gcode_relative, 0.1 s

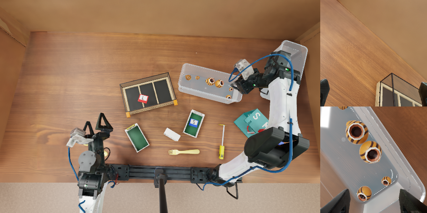R 434 -342 142, 28 25 -93, 67 -74 0, 48. L 228 286 175, 95 25 -19, 31 -76 58, 94. Camera 156 9 862, 20 0 -98, 4 -100 0

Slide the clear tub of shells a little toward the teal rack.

T1 G91 G1 X-1.1 Y7.4 Z0.1 A-0.3 B-0.2 C2.1 S48.2
